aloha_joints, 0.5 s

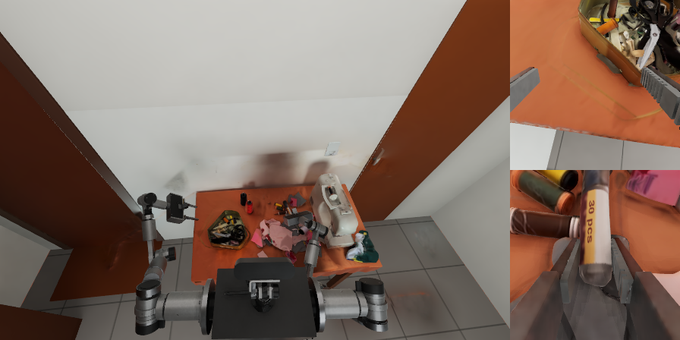R joints 121 -112 -63 -79 -7 66 -39, 568 -222 20, 63 18 -76, 27 -96 0, 22. L joints -127 -74 83 -84 -56 111 64, 509 364 152, 17 -66 -73, -97 -25 0, 79. Camera -113 31 1274, 65 -2 -76, -1 -100 1
[-2.220, -1.298, 1.443, -1.457, -0.973, 1.932, 1.118, 0.86, 2.114, -1.948, -1.106, -1.373, -0.116, 1.159, -0.677, 0.24]

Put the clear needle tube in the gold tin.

[-2.220, -1.298, 1.443, -1.457, -0.973, 1.932, 1.118, 0.86, 2.123, -1.956, -1.107, -1.416, -0.127, 1.207, -0.675, 0.10]
